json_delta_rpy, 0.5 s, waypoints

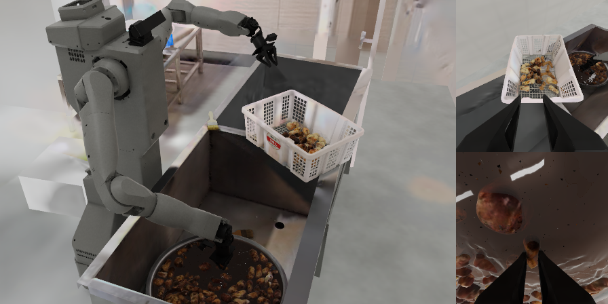R 531 -289 -278, 0 0 -100, 18 98 0, 18. L 511 447 313, 66 -43 -61, -55 -84 -1, 39. Camera 968 -1457 1149, -28 78 -56, 94 34 0

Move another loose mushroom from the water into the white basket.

{"right": {"position": {"x": 18.4, "y": 59.3, "z": 147.2}, "rotation": {"roll": 6.1, "pitch": -4.8, "yaw": -1.2}, "grip": 0.17}, "left": {"position": {"x": 0.0, "y": 0.0, "z": -0.1}, "grip": 0.45}}
